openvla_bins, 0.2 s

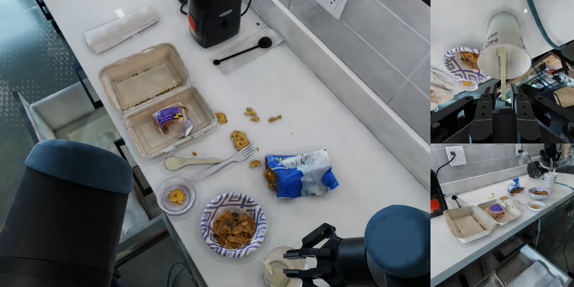R 145 221 612, -65 28 71, -11 88 -45, 21. Camera 815, 0 -46 -89

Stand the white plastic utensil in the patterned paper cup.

116 105 116 133 145 109 63
